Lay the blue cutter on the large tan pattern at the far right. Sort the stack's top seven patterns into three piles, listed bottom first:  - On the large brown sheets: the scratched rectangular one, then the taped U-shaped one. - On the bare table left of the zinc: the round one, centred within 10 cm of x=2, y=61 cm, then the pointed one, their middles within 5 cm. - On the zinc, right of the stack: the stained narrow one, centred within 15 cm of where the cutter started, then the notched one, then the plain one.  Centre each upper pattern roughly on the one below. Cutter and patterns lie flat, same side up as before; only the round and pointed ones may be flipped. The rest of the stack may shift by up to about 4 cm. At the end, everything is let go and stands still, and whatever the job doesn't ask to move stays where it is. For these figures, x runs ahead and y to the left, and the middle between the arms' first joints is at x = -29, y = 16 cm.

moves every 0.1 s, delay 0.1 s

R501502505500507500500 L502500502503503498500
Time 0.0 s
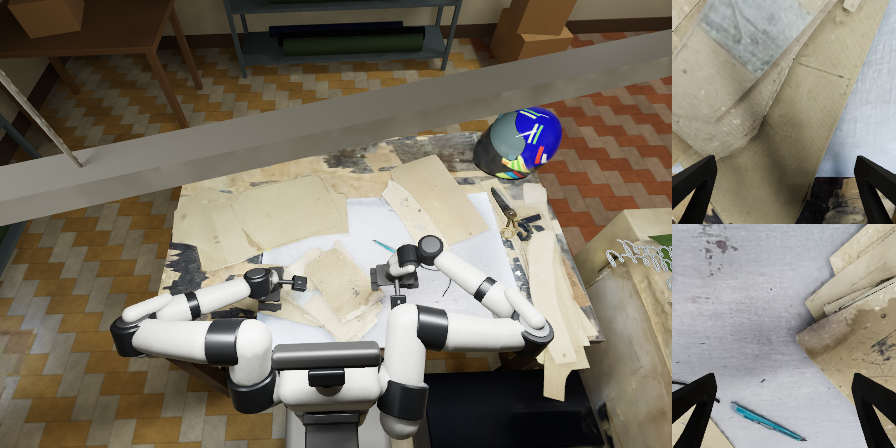C557 R540766369502600500400502497089e601698314 L449777366501600501502501400090e394689312

R503504512501514500500 L505500505506506497495
R502504510501512500500 L503500504505505498495
R503505509500512500494 L503500504505505498494
R503505513500516500494e498496503 L505499505506507497500e502488496
R503505510500513499500e497493504 L504500503505505498500e503487498
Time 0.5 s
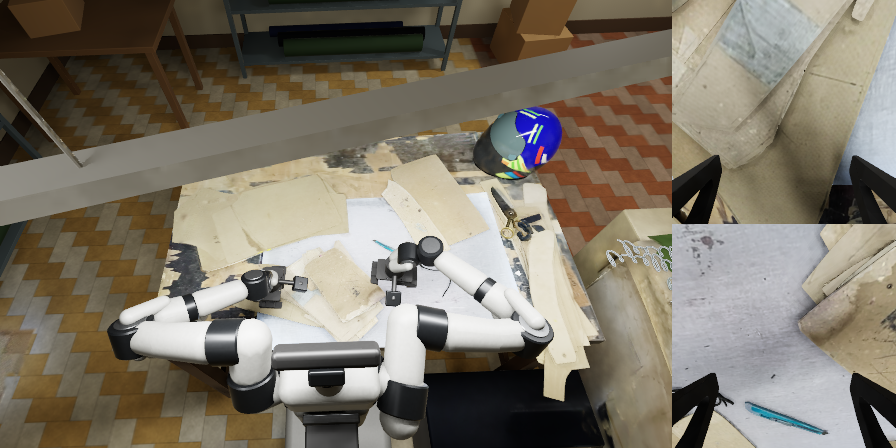C557 R541768373502600500401502517085e601699314 L452778368506599508494509401083e394689310

R502500514502512499500 L501498507506504498495
R502500518502515500500 L505496512508507497495
R503503511501512500500 L503499506505505498500
R502505509500512500494 L501501505505504498500
R502506511500515500494 L503501505507506497500e502491497
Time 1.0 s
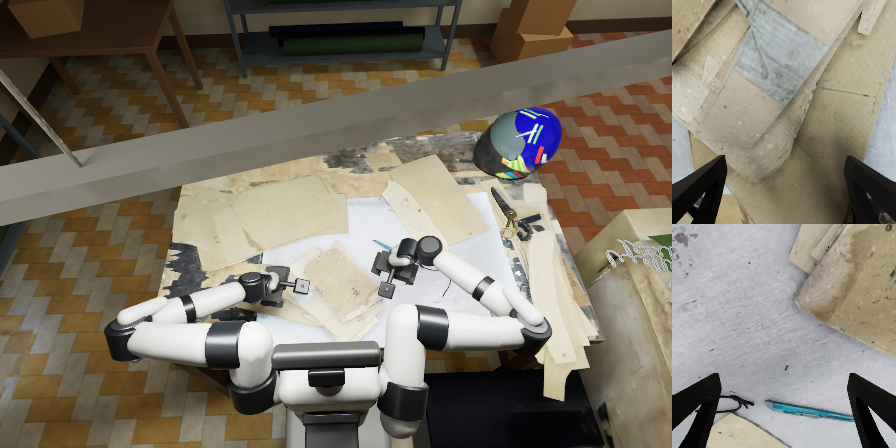C557 R542769379502600501408502539082e600698315 L454777371512598516485518403076e394686309

R500505509500511500500e497497505 L501502503505505498500e503490498
R502506508499512500500e496495506 L500499506505505499492
R503501516502515500500 L506495512508507497492
R502497517503512499500 L503499506505505498500
R500502511501512500493 L501500505505504498500
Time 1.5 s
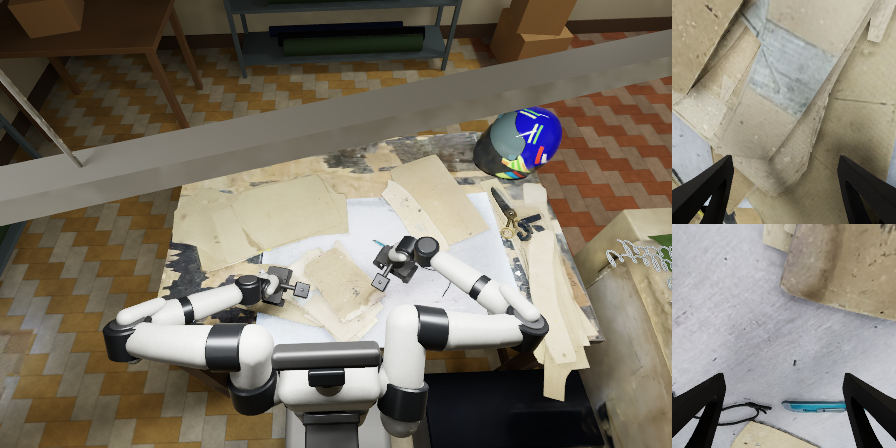C557 R543772383502600500419502559077e599698317 L457777373519595524477528407068e395684308

R502505513500515500493 L502501506507506497500
R503505510499512500500 L501502504505505498500
R501505509499512500500e496500507 L500503503504504498492e503495501
R502505511500515500500e495499508 L503502504506506497492e503495501
R502501512501512500500 L503499505505505498500
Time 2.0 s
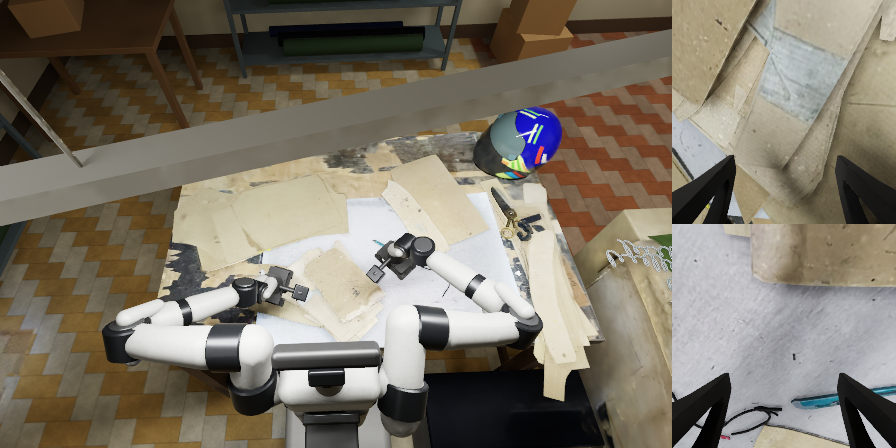C557 R544775388502600499435502576070e597701319 L458779374525592529471536411062e395683307

R500499514502512500494 L505496508506506498500
R501503513501515500494 L504499507507506497500
R501504510500512500500 L503500506506505498500
R500504510500512500500 L503500505505505498492
R502505512500515500500e494504510 L504501506506506497492
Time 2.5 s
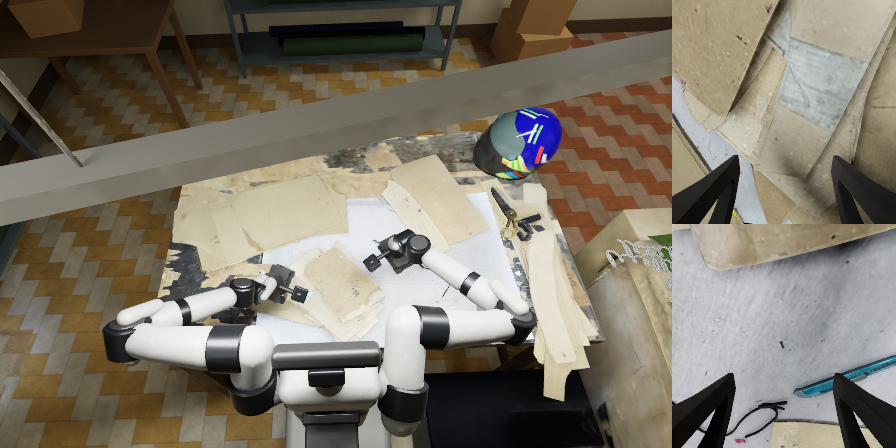C557 R544776394501600501455500589064e595703322 L460777378533587536464547419057e395683307

R502504509500512500500e495501508 L503501505505505498495
R501502511500512500494 L504500505505505498500
R500501515501515501494 L505499507507507497500
R499503511500511501500 L503500505505505497500
R500503510500512500500 L503500505505505497492
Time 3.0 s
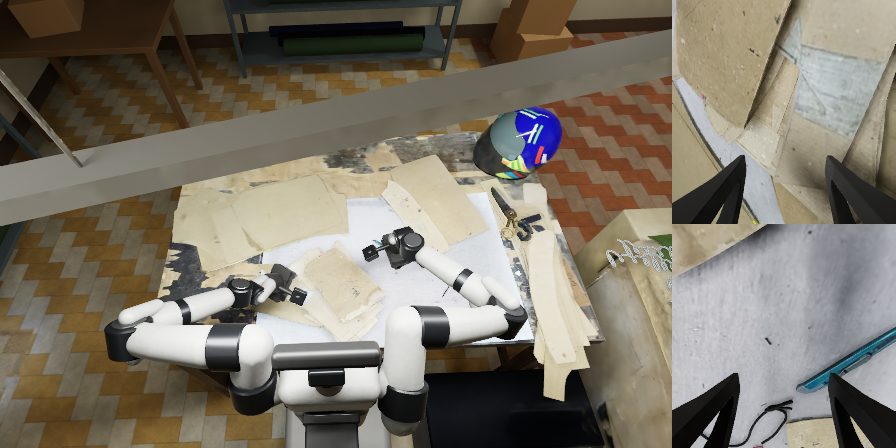C557 R546778399502600501475500597058e593706326 L462778380540583540459555427051e395684308

R501504512500516500500 L506499506507507497492
R500503510500512500500e493501510 L503500506506505498500
R499503511500511500494e492500511 L504500505505505497500
R500502514501515501494 L505499506506507497500
R499501512501512501500 L504500506505505498500
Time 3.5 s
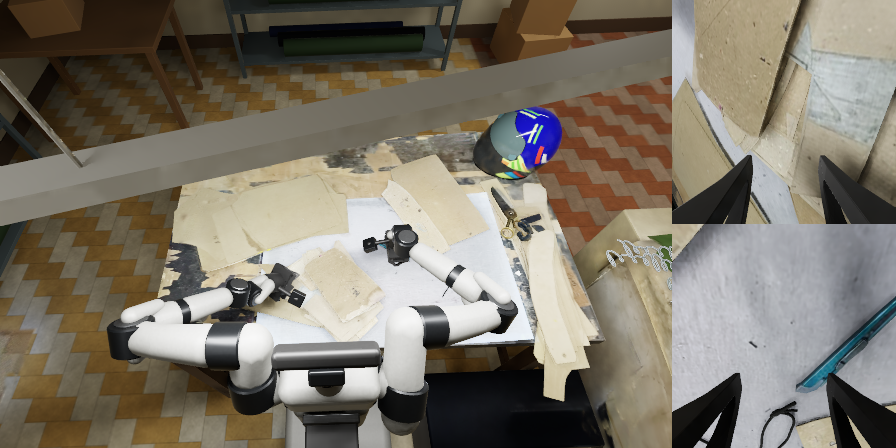C557 R547781404503600500501500600052e589709330 L464778382548576543455564438043e395686309

R498502510500511501500 L505500504505505498492
R500503511500513501500 L505499505506506497492
R500503511501512501500 L503500505505505497500
R498502510501511501494 L503500505505504498500
R499502509500511501494e491500510 L505500504505505498500
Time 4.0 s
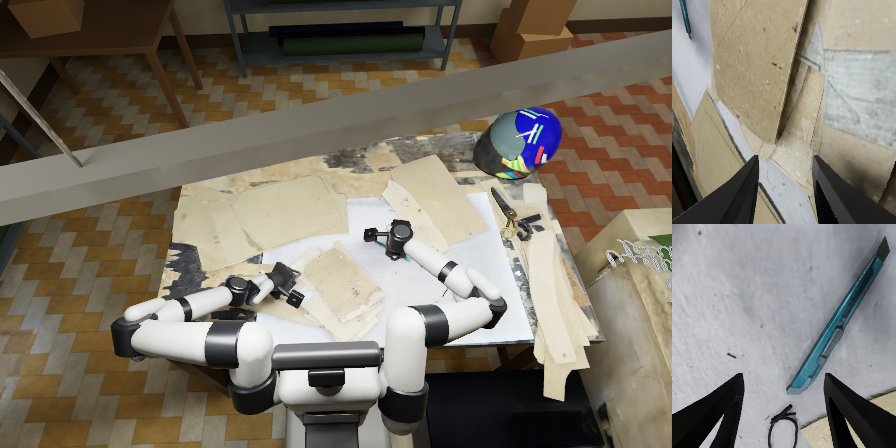C557 R547782408501600500518499598051e586712334 L466778384554571545453570446035e395689311

R500502510500511500500e491499510 L505500504505505498500
R499500508500509500500 L503500504504504498500
R496500507501507501500 L503500503503504498492
R498502507500507501500 L502499503503504498492
R501501507500508500500 L502499503503503498500
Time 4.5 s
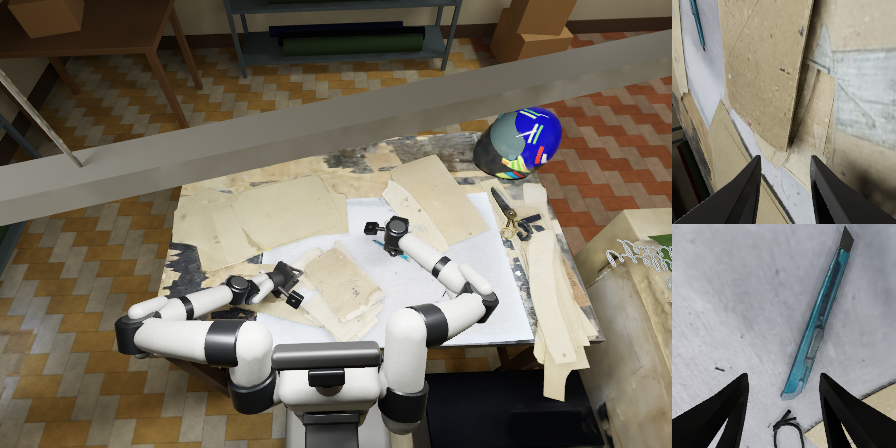C557 R548784412502600501534499594046e582713337 L468778386559566545452575453029e396691313

R500501506500507500500 L502500503503503499500
R498501505500506501500 L503500502503503499500
R499500506501506501500 L502499502503503499500
R499500504500504500500 L501499502502502499500
R499501504500504500494 L501500503502502499500
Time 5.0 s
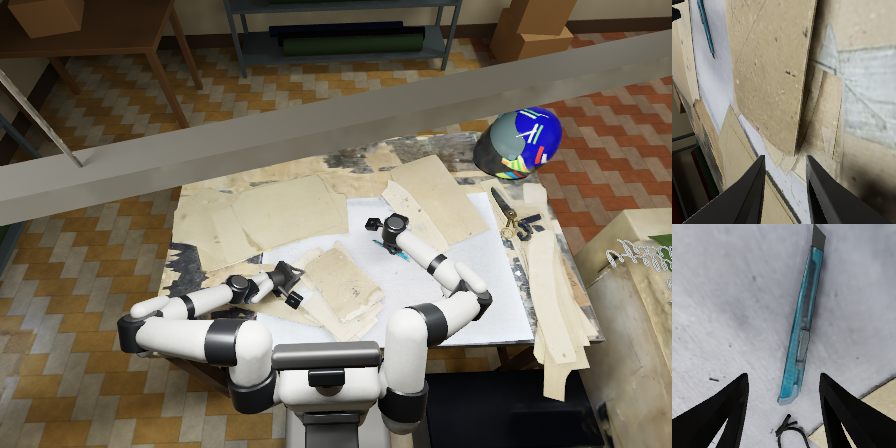C557 R548784414501600501543499590046e580715339 L469778386563563545452577458026e396692314

R500501505500505500494 L502500503503502499500
R499501505500506501500 L502500502503502499500
R499500506501506501500 L502500502503503499500
R500500506501506500500 L501500503503503499500
R500502505500506500500 L502499502502502499500
